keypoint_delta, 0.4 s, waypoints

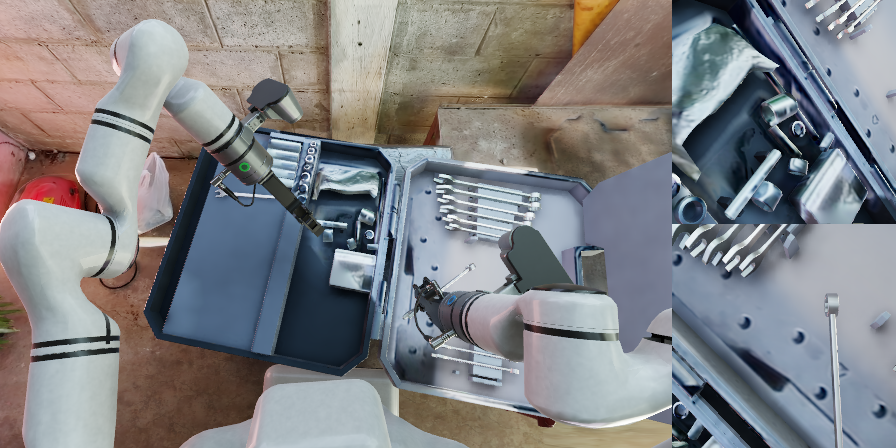R 146 587 69, -8 98 19, 54 20 -82, 3. L -30 578 197, 52 80 -32, 48 -57 -66, 17. Camera 705, 1 94 33, 100 -1 0

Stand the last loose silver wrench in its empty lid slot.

R509510475544509454526499456 L469500511430544515446522524
